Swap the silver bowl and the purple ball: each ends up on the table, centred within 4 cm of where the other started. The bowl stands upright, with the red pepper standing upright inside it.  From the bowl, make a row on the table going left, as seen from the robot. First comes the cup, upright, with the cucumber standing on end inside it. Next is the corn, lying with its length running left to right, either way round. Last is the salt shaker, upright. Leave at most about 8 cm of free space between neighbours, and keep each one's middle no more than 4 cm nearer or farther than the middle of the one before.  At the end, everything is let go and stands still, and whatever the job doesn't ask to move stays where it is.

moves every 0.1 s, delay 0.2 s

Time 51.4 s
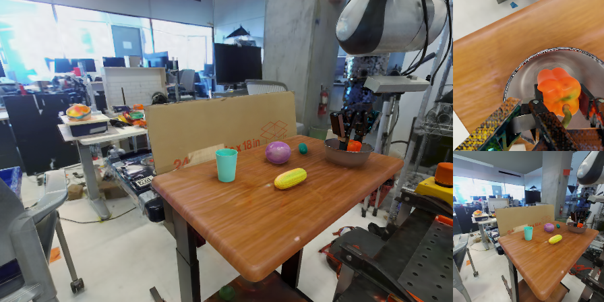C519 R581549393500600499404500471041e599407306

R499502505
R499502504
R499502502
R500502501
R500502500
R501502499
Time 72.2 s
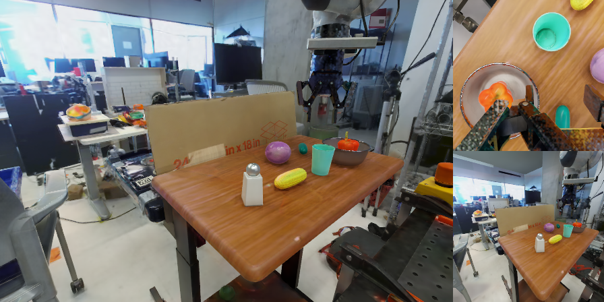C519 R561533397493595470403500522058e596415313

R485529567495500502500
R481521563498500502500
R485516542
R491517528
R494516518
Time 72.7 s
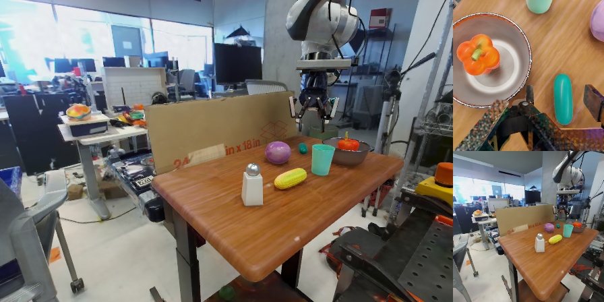C519 R560543414490590457403500523057e595438333

R494512512
R494509509
R495507508501502498500
R496506507
R498504506
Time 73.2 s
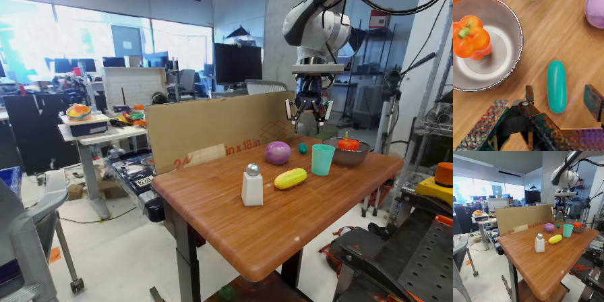C519 R559546417490589456403501523058e595447337

R499502504
R500500502
hold
R501498500
R501499499
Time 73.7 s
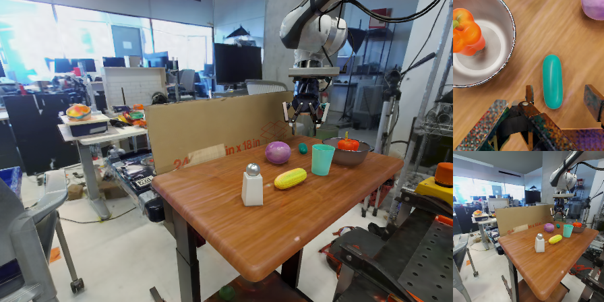C519 R558547419491590457403501524058e594450338

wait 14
R501509501
R501519501
R501526502
R500531504
R499526506
R498519507
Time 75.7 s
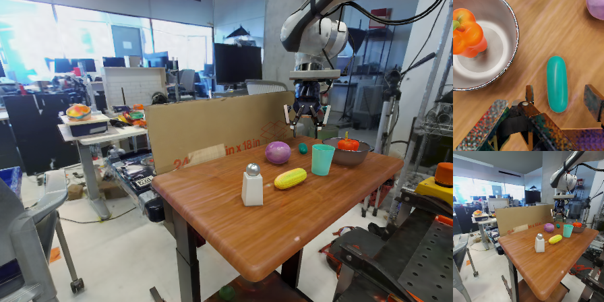C519 R559551417491589455403502524058e594450338

R498512508
R497507508
R497506509
R497506508
R498506507502499501460
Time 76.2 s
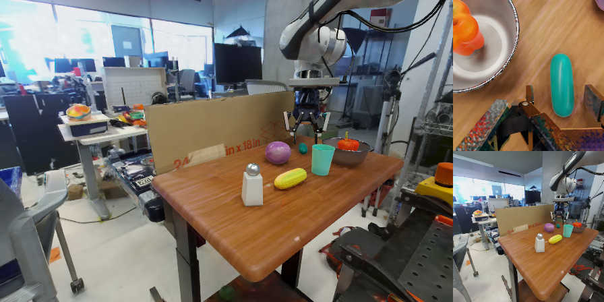C519 R559554417491589455403503524058e594453338

R498505506501499501460
R499504504500500501460
R500502503500500501460
R500501502500500501465
R500499500500500501474
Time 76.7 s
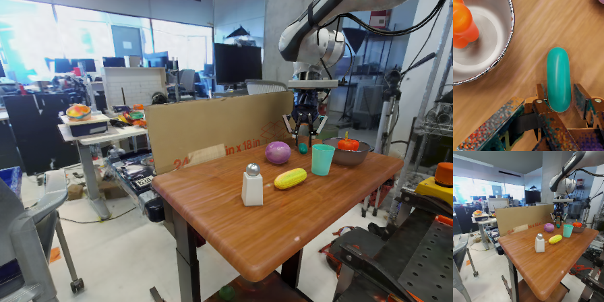C519 R559556419491590457403501523025e594454339

R500499499499500500480
R499499498499500500480
R499499498499500500480
R500499498
R500499497
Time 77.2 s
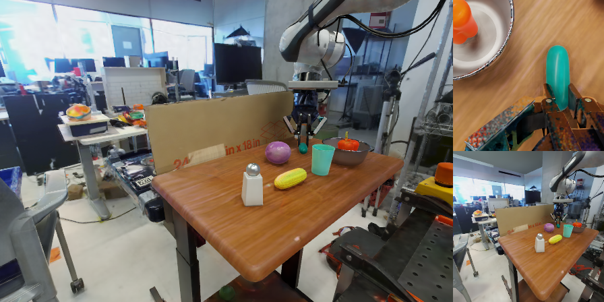C519 R559556419491590457403501523020e595455339

R500499497
R500499498
R500485497502502499490
R500472496504503499490
R499462490511506496490
R500463486512507496490
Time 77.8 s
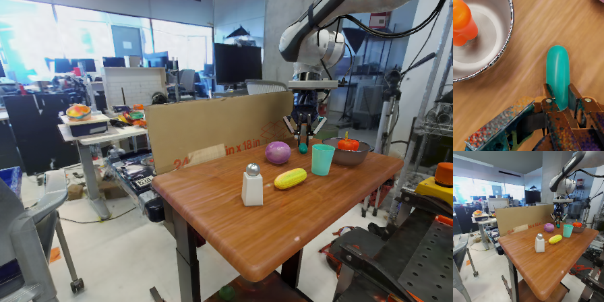C519 R558555419490590457403500523020e594451337

R501457472519510492490
R504457460524513489490
R508466459520511490490
R510466446523513488490
R515470440526515486490
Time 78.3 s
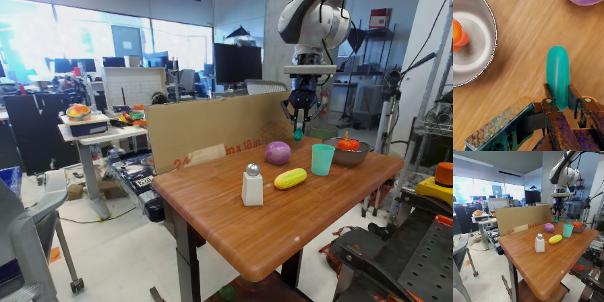C519 R554541420492598480406499534020e590432326

R516469439531517483490
R511467434533518482490
R508469433531517483490
R506479444523512489490
R506483446523512489490
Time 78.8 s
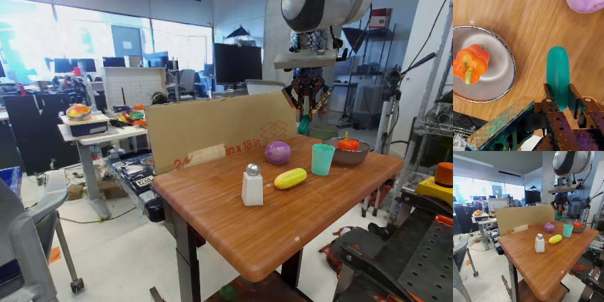C519 R556530407517597517416505553020e586411302

R508485452523513487490
R508489461519510489490
R504490456520511486490
R505491453521513481490
R506493452523515477490
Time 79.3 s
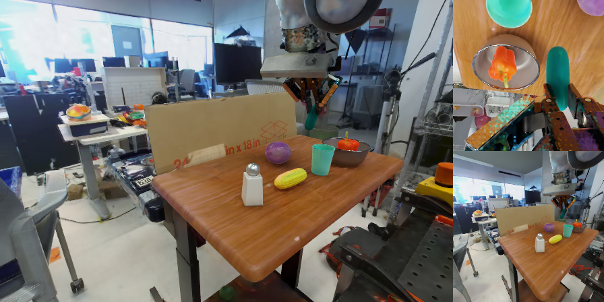C519 R556524394538584539426502567020e583405284

R504499453524515474490
R505510465520511478490
R505518479516508481490
R507515493510504487490
R507511499505502493490
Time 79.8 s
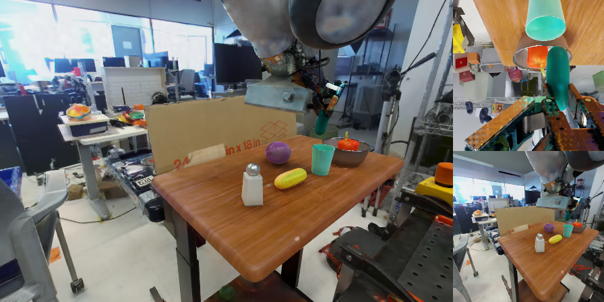C519 R555523378565559548440501580020e574409273

R506505499501501497490
R505501497
R505500495
R506501494
R506502494
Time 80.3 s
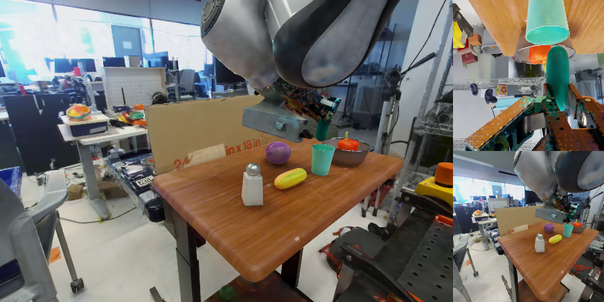C519 R556525379569551551441500581020e566415271

R505502494
R505502495
R503501495
R501500497
R500500498
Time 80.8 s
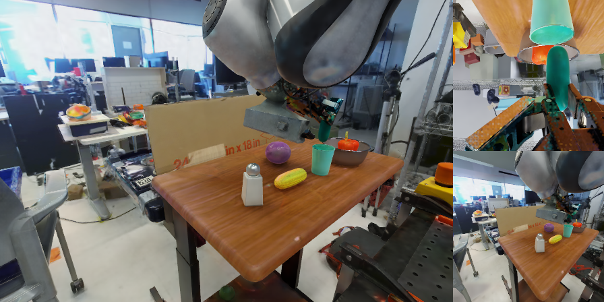C519 R557526378570552550442501581020e566415271

hold
hold
hold
R498501501
R498501501
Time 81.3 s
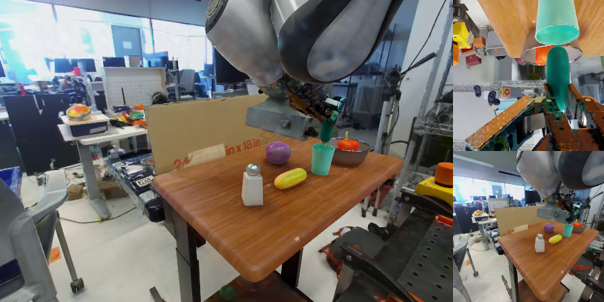C519 R558525377569553549442502581020e568414271

R498501501
R499501502
R500501502
R500500502
R500500502
R500500502
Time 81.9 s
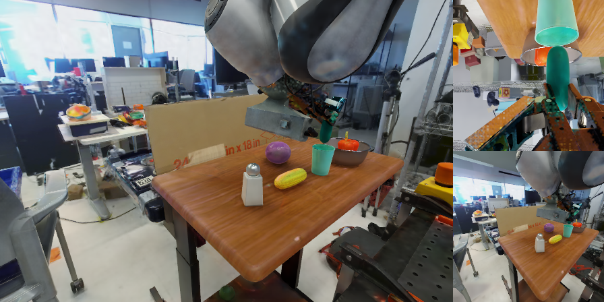C519 R557526377569553549441502581020e567414271

R500500502
hold
R501512501
R501525501
R501535501
R501540500
R500532500
R500521500
R498511501501503501490
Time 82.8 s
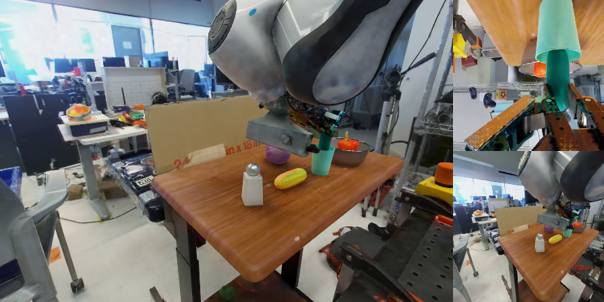C519 R558534377568553551439502579020e564418271

R496506500501503502490
R495505500500503502490
R496505500500503502490
R497504500
R499502500
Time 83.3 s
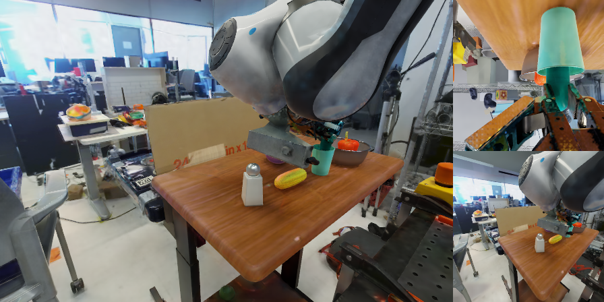C519 R558537377569553550440502580020e561420271

hold
hold
R501499498
R501499498
hold
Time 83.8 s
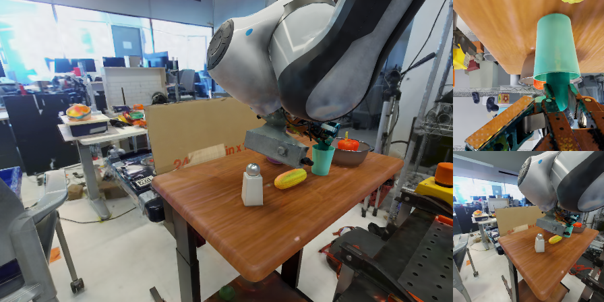C519 R557537378569553549441501581020e561421272

hold
R500498500500500500528
R500498500500500500528
R500483500500500501528
R500468500499500502520
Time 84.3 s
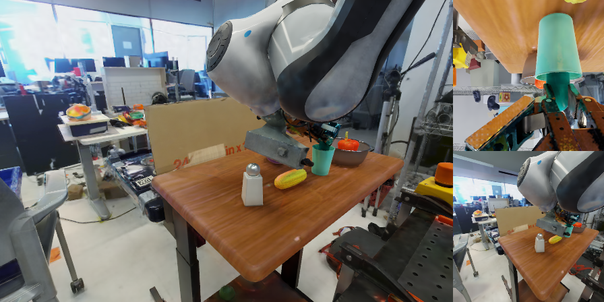C519 R558537377569553549442501581028e562420272

R499455499493500510540
R499447498486499519540
R500451495478498529540
R504460490472499537532
R504476486471498538523
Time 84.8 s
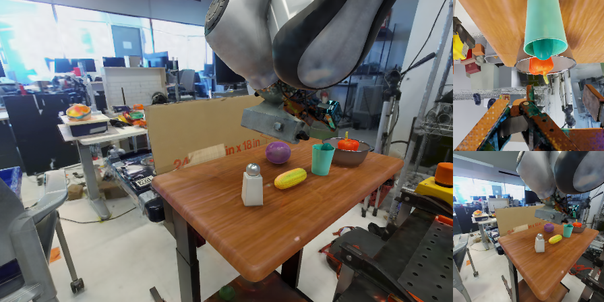C519 R555524380564562545443500582065e571412274

R503487486474497537514
R501495486482496526500
R498501486490496516500
R495505487495496509500
R493508489498496505500
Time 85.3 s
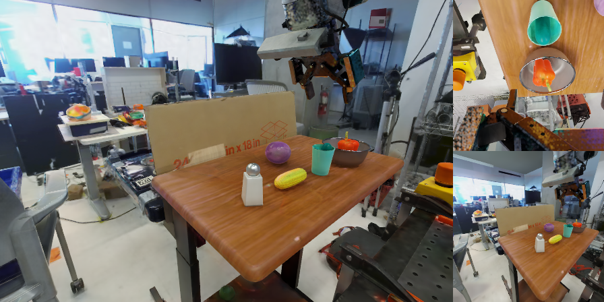C519 R558516380538590523444502583088e594398281

R495508492498496504500
R497507494499497503500
R499504496499498503500
R500501497
hold
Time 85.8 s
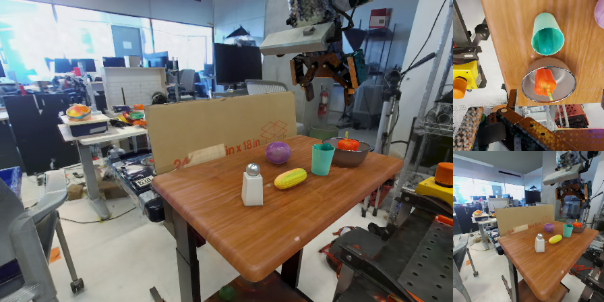C519 R557518377534591523442501582088e598397281

hold
hold
R501500502
R501500502
R501501502
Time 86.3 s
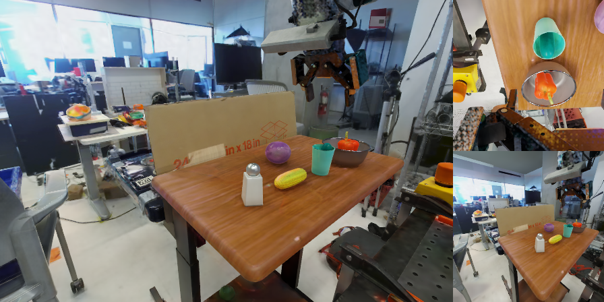C519 R556518376532592522442501581088e599397281

R501501502
R501501502
R501501502
R501501502
R500501502
R500501502
R500501502
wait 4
R499498501
R499498501
